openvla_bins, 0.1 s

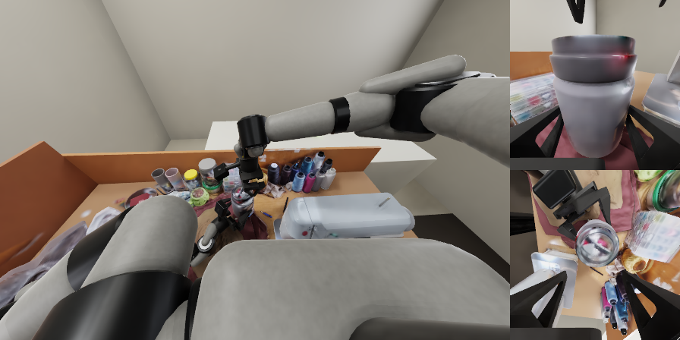R -19 51 512, 0 70 71, -28 -68 67, 89. L -54 145 595, 69 -52 50, 72 50 -48, 86. Base. Camera 653, 0 -70 -72

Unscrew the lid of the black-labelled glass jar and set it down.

128 128 129 128 128 128 252 128 128 128 128 127 128 129 128 128 128
